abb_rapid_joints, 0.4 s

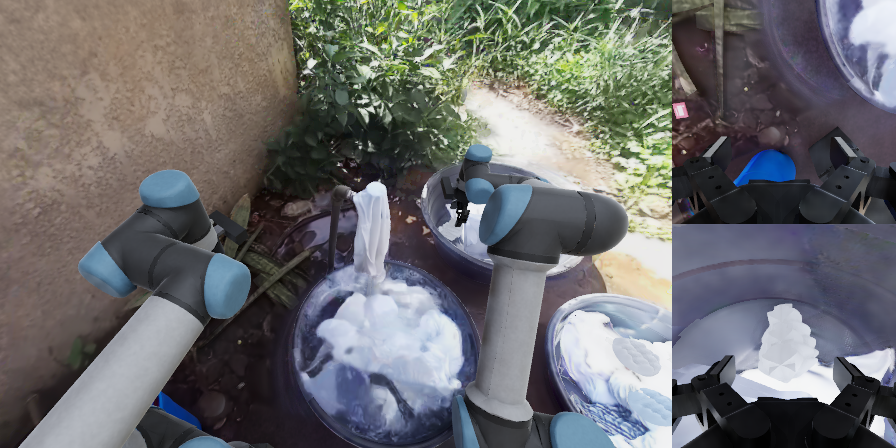R joints -194 -45 77 -122 -90 -98, 744 -388 134, 0 1 -100, 99 -11 0, 85. L joints -204 -116 117 -89 -91 17, 322 331 417, -4 0 -100, -66 -75 2, 85. Camera -46 80 1026, 66 -1 -75, -5 -100 -3
T_ROB_R: MoveAbsJ [-194.5,-44.7,76.7,-121.9,-89.7,-98.5], vmax, fine, tool0;
T_ROB_R: g_MoveTo 84.6;
T_ROB_L: MoveAbsJ [-204.3,-116.3,117.1,-89.0,-91.1,16.7], vmax, fine, tool0;
T_ROB_L: g_MoveTo 85.0;

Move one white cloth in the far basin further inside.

T_ROB_R: MoveAbsJ [-194.5,-42.8,77.1,-124.0,-89.7,-103.6], vmax, fine, tool0;
T_ROB_R: g_MoveTo 84.7;
